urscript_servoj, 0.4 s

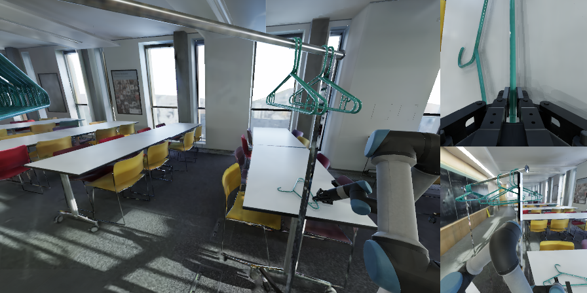R joints -235 -45 111 -174 -43 2, 609 -315 24, 72 25 -65, -45 -55 -71, 8. Camera 25 695 681, 86 -42 -29, -43 -90 1
servoj([-4.0950, -0.7885, 1.9330, -3.0354, -0.7492, 0.0420])
rq_move(230)

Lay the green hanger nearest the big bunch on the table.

servoj([-4.0959, -0.7988, 1.9375, -3.0283, -0.7490, 0.0416])
rq_move(188)
